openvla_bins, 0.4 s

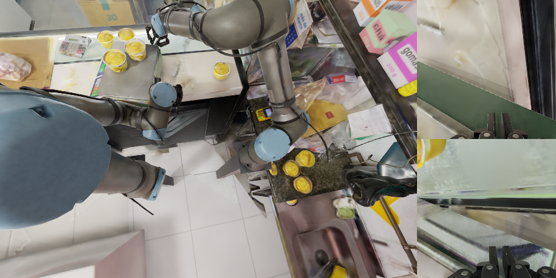R -309 -503 843, -61 54 58, 78 25 57, 10. L -255 -226 749, -37 -27 89, -10 96 25, 9. Camera 746, 7 -31 -95

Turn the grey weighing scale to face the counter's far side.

130 138 124 127 139 137 28 115 141 122 117 131 139 28
